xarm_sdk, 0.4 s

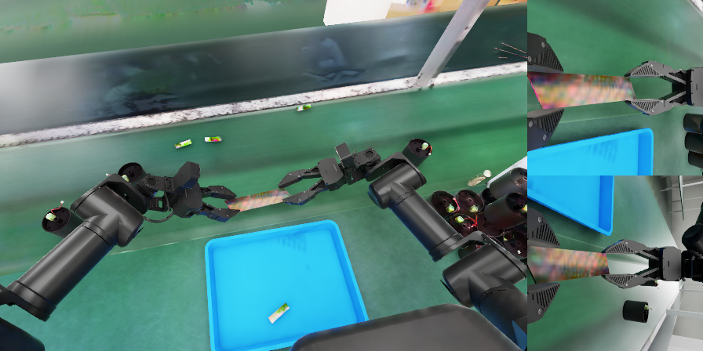R 477 -57 70, -5 93 -37, 100 6 0, 43. L 468 99 72, 4 -75 -66, -100 -6 0, 43. Camera 142 73 784, 49 -10 -87, -19 -98 0
right.set_servo_cartesian([476.8, -56.5, 69.8, 179.9, -68.0, 93.2])
right.set_gripper_position(342)
left.set_servo_cartesian([467.8, 99.3, 71.9, -179.9, -48.4, -86.9])
left.set_gripper_position(343)

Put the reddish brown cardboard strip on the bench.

right.set_servo_cartesian([475.8, -55.5, 68.8, 180.1, -68.0, 93.2])
right.set_gripper_position(0)
left.set_servo_cartesian([467.3, 99.7, 71.3, -180.0, -48.4, -87.0])
left.set_gripper_position(36)
